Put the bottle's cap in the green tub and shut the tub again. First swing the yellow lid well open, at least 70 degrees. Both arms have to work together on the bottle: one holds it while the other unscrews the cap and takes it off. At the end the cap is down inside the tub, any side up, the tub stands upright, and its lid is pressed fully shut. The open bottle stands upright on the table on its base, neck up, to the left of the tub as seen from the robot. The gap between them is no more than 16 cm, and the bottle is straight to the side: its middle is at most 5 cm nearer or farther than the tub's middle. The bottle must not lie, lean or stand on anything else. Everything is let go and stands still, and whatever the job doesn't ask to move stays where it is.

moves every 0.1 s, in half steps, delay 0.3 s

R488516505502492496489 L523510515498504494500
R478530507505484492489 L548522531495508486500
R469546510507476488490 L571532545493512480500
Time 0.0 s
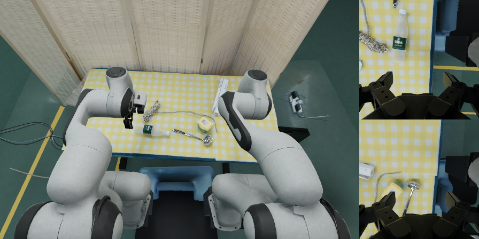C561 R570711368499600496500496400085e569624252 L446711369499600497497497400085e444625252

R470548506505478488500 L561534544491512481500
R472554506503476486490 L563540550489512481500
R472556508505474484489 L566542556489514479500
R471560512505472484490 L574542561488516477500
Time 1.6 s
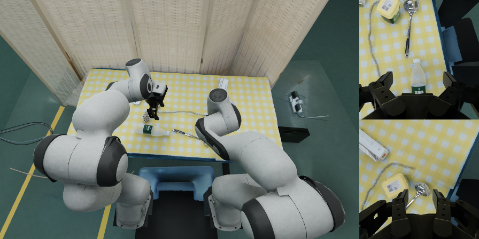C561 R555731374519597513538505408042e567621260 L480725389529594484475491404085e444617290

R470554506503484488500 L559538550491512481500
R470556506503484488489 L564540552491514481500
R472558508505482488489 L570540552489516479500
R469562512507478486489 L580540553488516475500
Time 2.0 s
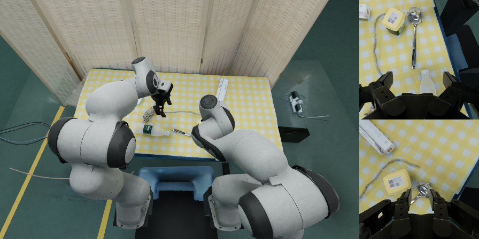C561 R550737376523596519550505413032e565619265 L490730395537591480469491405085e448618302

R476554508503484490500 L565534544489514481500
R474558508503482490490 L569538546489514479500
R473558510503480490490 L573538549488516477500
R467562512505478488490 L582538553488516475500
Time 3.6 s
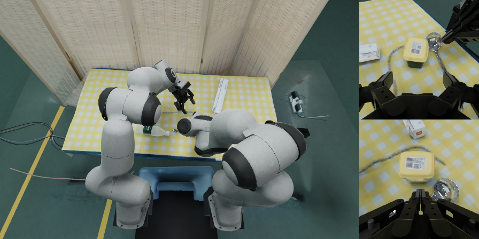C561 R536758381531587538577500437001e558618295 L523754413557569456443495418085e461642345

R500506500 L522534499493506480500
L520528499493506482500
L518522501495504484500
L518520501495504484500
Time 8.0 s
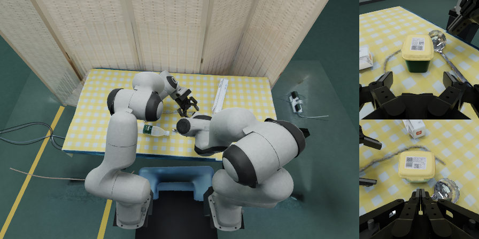C561 R536759381532587538577500436001e558618296 L530769411564556447436500423085e461657357

R498524500 L532530474
R498538500 L548542463
R498550498496504502499 L559550458
R496562498492504505499 L565554458502500496500
R494568500490504505499 L563556460
R492570507488504507499 L547544477
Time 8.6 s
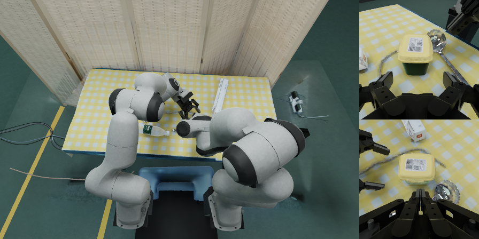C561 R537760381533585542578501437001e558618297 L533772407562556446435499424085e463657356

R493568514488504507499 L530532494502500494500
R495568520488504507499 L514522507502498494500
R498568524488504507499 L509514515501498492500
R497558520488504507499 L509514515501498492500
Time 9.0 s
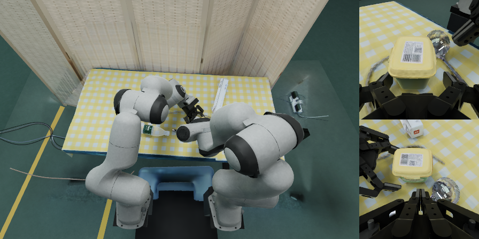C561 R537765379534584542577501437001e560619304 L541777400561557445435498424085e467657355

R495548516490504507499 L509514515501498492500
R502538524490504507499 L509514513502498494483
R510530531492504505499 L511510513500498494483
R519528539492504505499 L511506509500500496460
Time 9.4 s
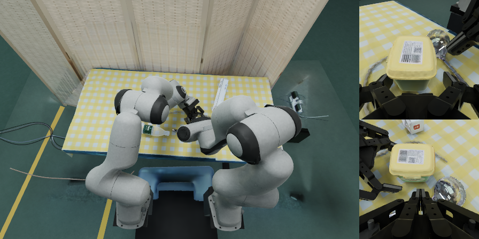C561 R538770381534584542577500436001e563621313 L541778399561557445435498424085e467658356

R525528542492502505499 L509502507500500498460
R518530533490502505499 L504500504500500500460
R508532524488502505499 L500502500500500500460
R501532516488500505499 L498504494500502502460
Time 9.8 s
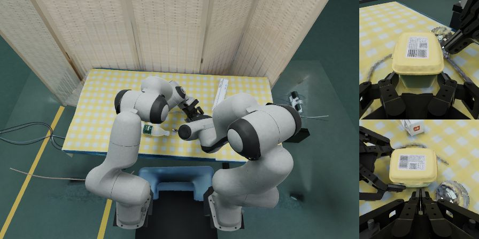C561 R540770384534584542577501436001e564622315 L542780401563556446435500424063e466660357

R501532514488500505499 L495502492498502502460
R501520514488500505499 L495502492
R499508512490500505499 L495502492
R499498510490500505499 L495504490
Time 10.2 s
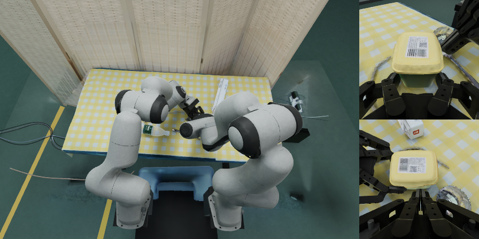C561 R541770386534584542576501435001e565622316 L543780402564555447436501423060e466661357

R497488508490500505499 L493504488
R499470510492500505499 L493504488
R503452512494500502499 L493502488
R511438519492498505499 L493502488
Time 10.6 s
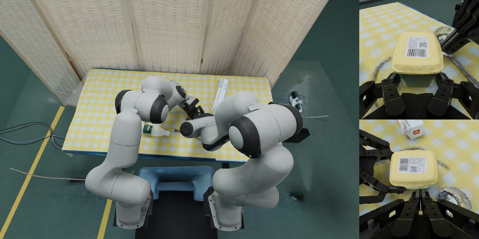C561 R541770386534585540576501435001e565622316 L543780402564555447436501423060e466661357

R520428525492498507499 L493502488
R532426534489498511499 L495502488
R543428541489498513499 L495502488
R541444537493498511499 L495502488
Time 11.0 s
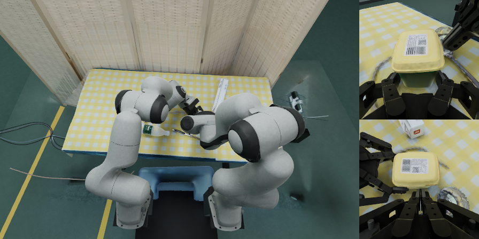C561 R541766387532588535575499434001e564620312 L543780402564555447436501423060e466661357

R545454541495498508499 L495502488
R545466539493500511499 L495502486
R545474537489500511499 L495502486
R538486530491500509499 L495502486
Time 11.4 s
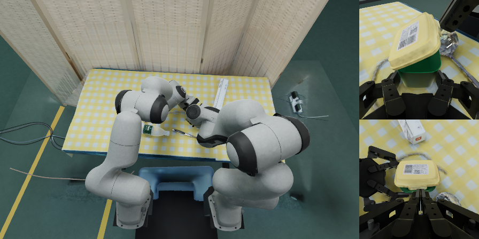C561 R543758390527592530576499435001e562618302 L543780403564556447436500423060e466661358

R534496524489500509499 L495502486
R527506514489500509499 L495502486
R521512509487500509499 L495502486
R518514505487500509499 L495502486
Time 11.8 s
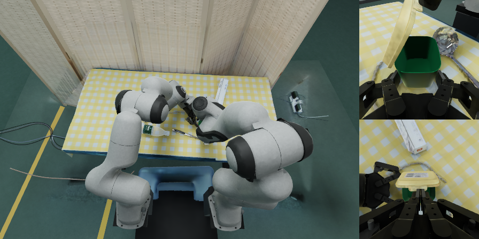C561 R547752396524593529576501435001e562618298 L543780403564555447436500423060e466661358

R516516505485500509499 L493502486
R516518505485500509499 L493502486
R512520503486500507499 L493502488
R506522498488500505499 L493502490
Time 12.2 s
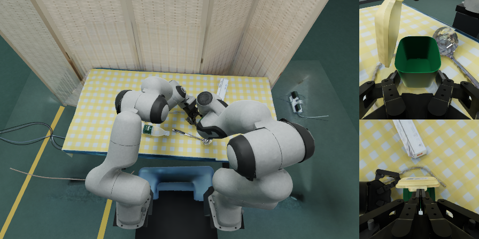C561 R550750399521594527576501435001e562618298 L543780402564555447436500423060e466661358

R500524494488500505499 L494502494
R498524494488500505499 L494502496
R498524494488500505499 L494502496
R498524494488500505499 L494502496
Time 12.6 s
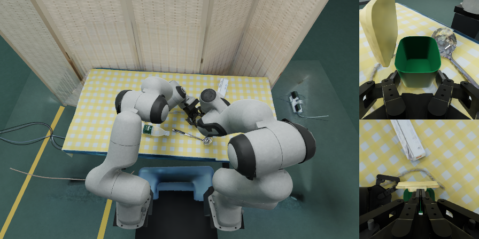C561 R552749400520595525576502435001e563618298 L543780401564555446436500423060e466661358

R498524494490500505499 L494502496
R498524494492500505499 L494502496
R496524494492500505499 L494502498
R495524492492500505499 L494502498
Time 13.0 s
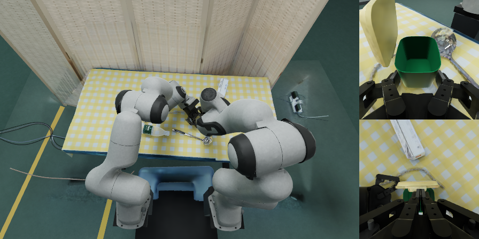C561 R552749400519595524576501435001e563618299 L543780401564555446436500424060e466661358

R495524492492500505499 L494502498
R496496494492500503499 L494502498
R498466496494500502499 L494502498
R500440496494508504514 L494502498502502502525
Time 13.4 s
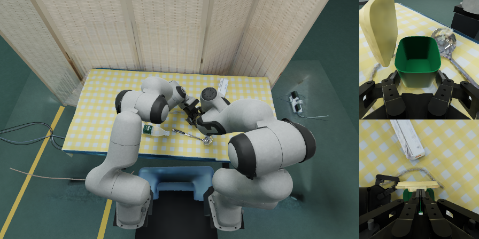C561 R552749400519595523576501435001e563618299 L543780401564555446435500424060e466661358

R504414500498516504500 L494502498502500502525
R508412499502528504508 L494502498502500502525
R510418495502538506500 L496500502502500502519
R509436491502540506500 L484476527504498500506
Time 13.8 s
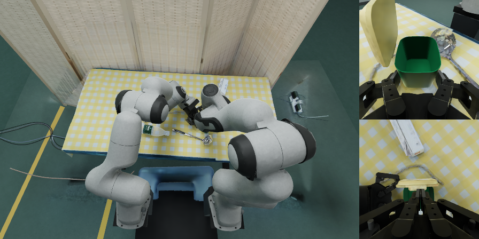C561 R552747400517597518574500433007e563617297 L543780401564555445435500424063e466661358

R509450489503542508505 L469454548
R507460491502538506505 L462442555
R505464492502540506511 L450426555502496502500
R505462492502540506506 L443418552502496504500
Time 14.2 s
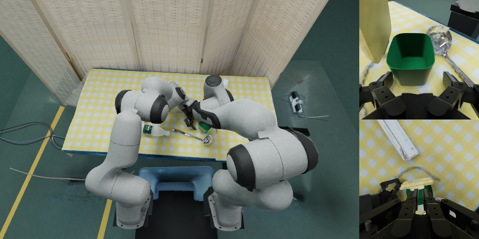C561 R553737400516598514562501422009e561617291 L541781400562555445434499425085e466661357

R505462492502538506506 L445420546500494506500
R508458493503542508506 L440422528505490518500
R509454491503548508506 L432424508510484529500
R508460493504538506505 L450438495508486528500
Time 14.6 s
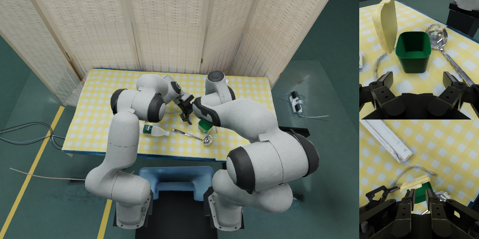C561 R553734399514598510548502412020e561617289 L533775407562558447435501424085e463657356

R510458493502540506506 L449442479514482533500
R509456491502544506506 L446446471517480539500
R513452491503552508512 L438450466521478545500
R516448493503554508506 L429448463521476547500
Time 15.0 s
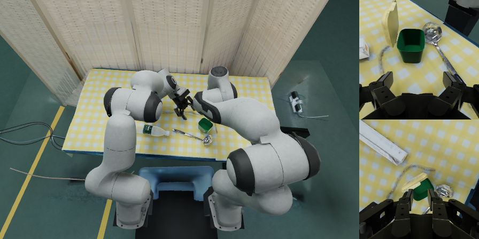C561 R554730399512599507530503405026e561617288 L523767410557567452438497422085e461649351

R518448493503556508511 L421448459523474547500
R518448493501556508506 L417452457523474547500
R516450493501556508511 L413460458523474547500
R514450493501556508506 L411466456523474545500
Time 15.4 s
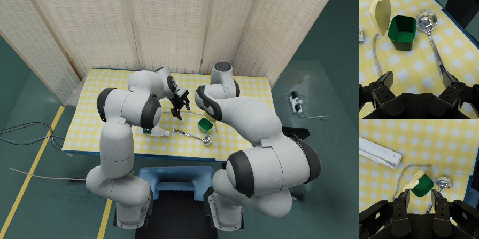C561 R554725398508600503508502400038e561617286 L513763407544582464445493417085e461637339

R512460493502542506506 L438474466518478531500
R512462493502540504506 L438480468518478527500
R511462491502542506506 L430488469518478529500
R511466491502538504505 L436490474518480527500
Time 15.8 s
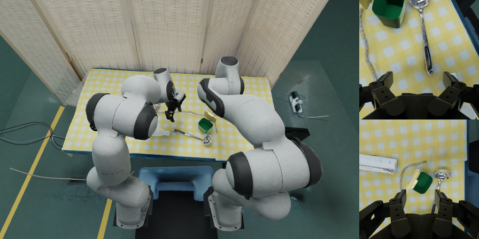C561 R555720397503600500483500401049e560617284 L500759402525594477455490411085e459627326

R512472493502528502500 L432490470518480527500
R512478493502518500500 L428490469520480529500
R508484493502512500500 L436488472518480525500
R508486495504510498500 L434488470520480525500
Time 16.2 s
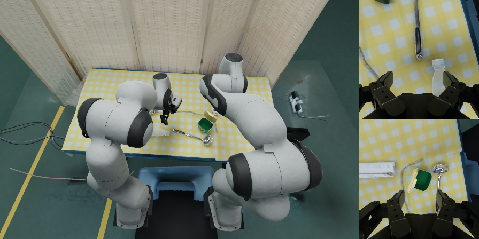C561 R556716397500600499468499405055e560617283 L489760397511598485462490408085e457623319

R508486495504510498500 L434488472520480525500
R508486495504508498500 L438488474520480523500
R506488496504506498500 L461486481515482515500
R504492494 L469486486515484511500
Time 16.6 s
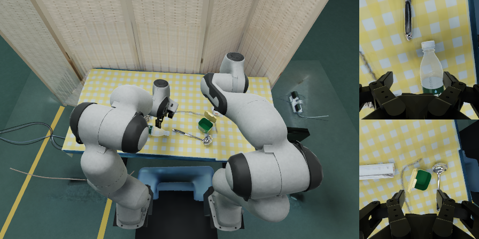C561 R556716397499600498465498406055e560617283 L478761393495600493469491405085e454621314

R502498494 L471484490515486509500
R500502494 L472486494515486509500
R500506496 L474486494512486507500
R500508496 L478486495512488505500
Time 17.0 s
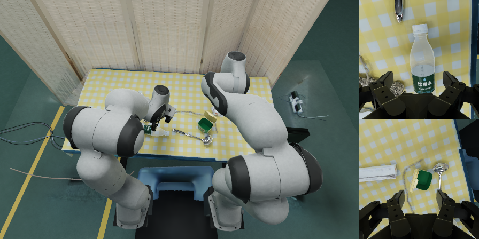C561 R557713397499600500462500408055e559617281 L470762389484599498474493404085e452620310

R500506500 L482486497510488505500
L482486499510488503500
L482484499510488503500
R500500504 L480484499512488503500
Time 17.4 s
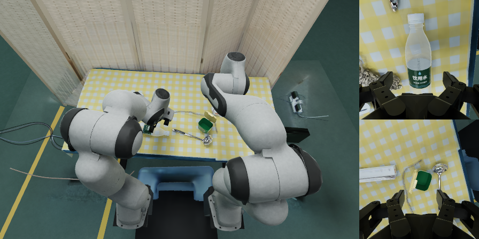C561 R557714396500600500462500408055e559617281 L466762387478598500476495403085e451619309

R500500504 L484484501510488501500
R500500504 L490484503510490499500
L494482506508490497500
L497482508508490497500
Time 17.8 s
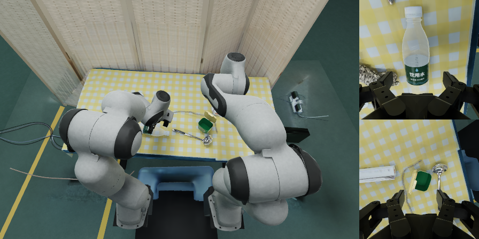C561 R557714396500600500462500408055e559617281 L463762386475597502478496403085e451619308

L497482508508492497500
L497484508508492497500
L496486506506492498500
L498490504504494498500
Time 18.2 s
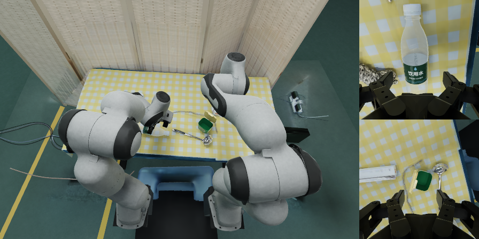C561 R557714396500600500462500408055e559617281 L463762386474597502479497402085e450619307

L500494500
hold
L504502498
L504504498
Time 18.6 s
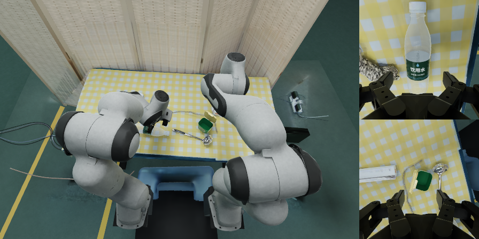C561 R557714396500600500462500408055e559617281 L462760387475597504482500402085e449619306

L504504500
L502504502
hold
hold
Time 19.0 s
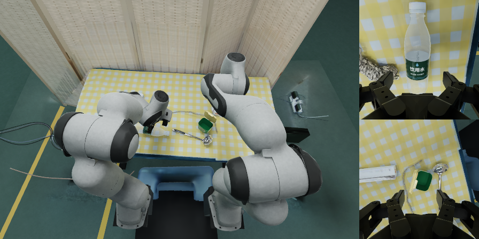C561 R557714396500600500462500408055e559617281 L462760387475597504483500402085e449618305

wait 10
L496524504
L490544505
L484560507
L478572507
L476574508500502502500
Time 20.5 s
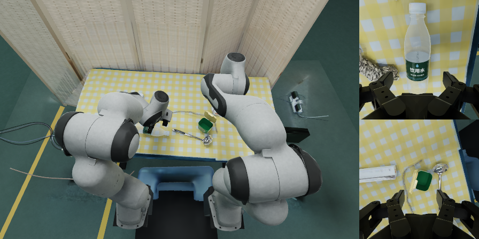C561 R557714396500600500462500408055e559617281 L462761387475597504483500402085e449619307

L475574510
L475570514
L475568516
L481546517
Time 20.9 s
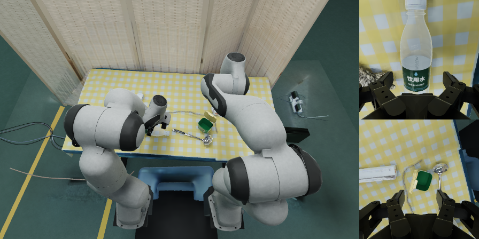C561 R557714396500600500462500408055e559617281 L460771387476597504482500402085e452621315

L485526517
L491508517
L493496516
L495492512
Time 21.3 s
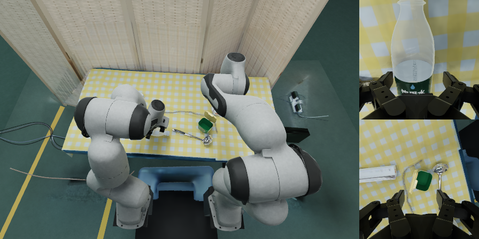C561 R557714396500600500462500408055e559617281 L458781386477597503482499402085e455625324

L496494506
L498498500500500502460
L502498496500500502460
L502498496500500502460
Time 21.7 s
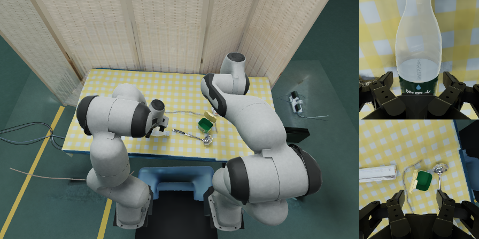C561 R557714396500600500462500408055e559617281 L457781389476597504482500402085e455626326

L502500496500500502460
L502500496498500500460
L502500496498500500460
L502500496498500500460
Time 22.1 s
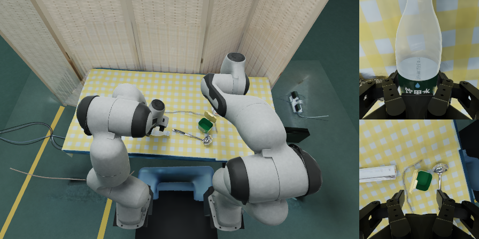C561 R557714396500600500462500408055e559617281 L457781389475597505482500402058e455626326

L502500496
L502500496
L502500496
L502500496
L502468496
L502434496
L500398494495500490490
L497368492495502478490
L493348486494504466490
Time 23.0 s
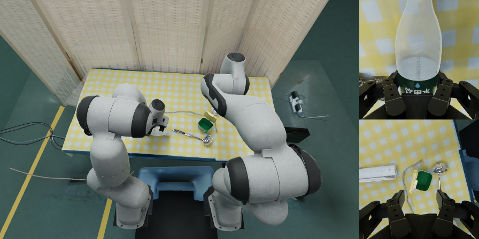C561 R557714396500600500462500408055e559617281 L457780389475597505482501402057e455626324

L484342475493504458490
L484344465491504454490
L487348461491504452490
L496394464494504464490
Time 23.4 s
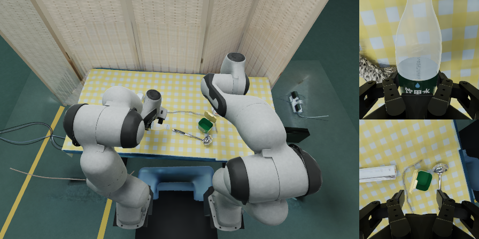C561 R557714396500600500462500408055e559617281 L457765393484599503483500401057e450621313

L504436470496504476490
L510472475497504486490
L514494475497504490490
L512502475495504492490
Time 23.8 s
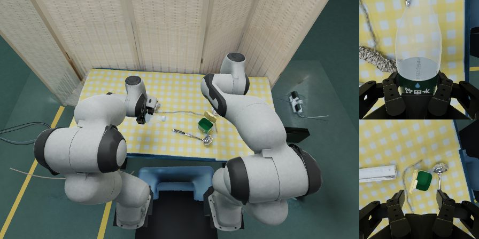C561 R557714396500600500462500408055e559617281 L454745391502600500483500401057e442617295

L513500477497504492490
L511498481498504494490
L507494486
L501492492
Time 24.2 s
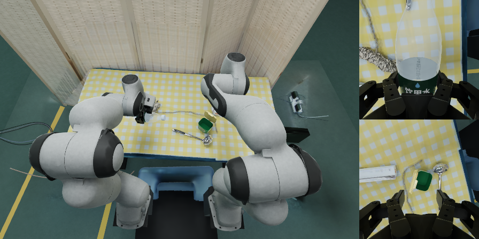C561 R557714396500600500462500408055e559617281 L454744390505600499483500401057e441617292

L498490494
L496492496
L498496498
hold
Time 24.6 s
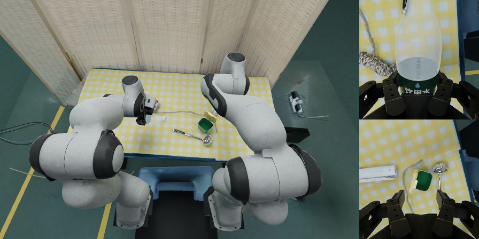C561 R557714396500600500462500408055e559617281 L455744389506600498482499402057e441617291

hold
L502504502
L500504502
L500504502
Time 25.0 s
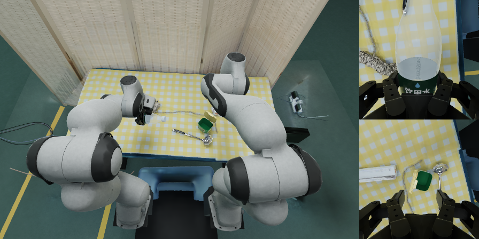C561 R557714396500600500462500408055e559617281 L455743388507600499482500402057e440617290

L500502504
L500502504
L500502504
L500502504
L500502504
L500502504
L500502504
L500502504
L525500508497502484490
L549498513492502468490
L567498520489504457490
L572498525487506453490
L572500531487506453490
L572502533487508453490
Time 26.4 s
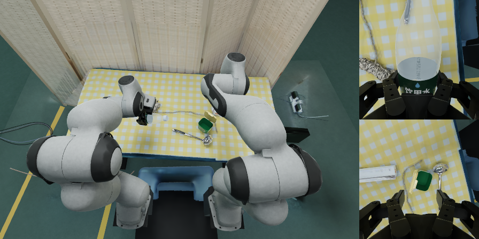C561 R557714396500600500462500408055e559617281 L460742388517598497482501402057e440617290

L574504533487508453490
L574506533487508453490
L576510533487508453490
L578512533487508453490
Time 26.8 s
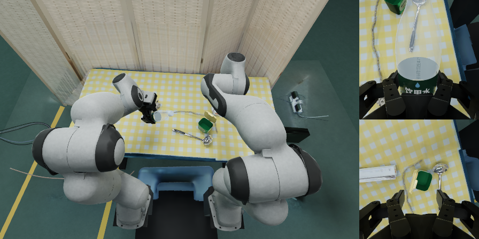C561 R557714396500600500462500408055e559617281 L472741390544590492481500402057e441617297

L578514535487508453490
L580518535487508453490
R484502507500516500500 L581520537487506453490
R469506514500532500500 L581522537487506451490
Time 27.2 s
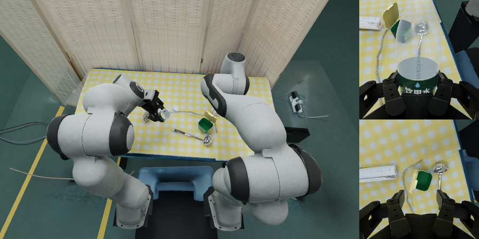C561 R557714396500600500462500408055e559617281 L485740392566574485478500402057e446619308

R453510519500548500500 L581526537487506451490
R441514524498554500500 L583528537489508451490
R436516528498554500500 L574548533489508457490
R436516530498554500500 L566566530491506460490
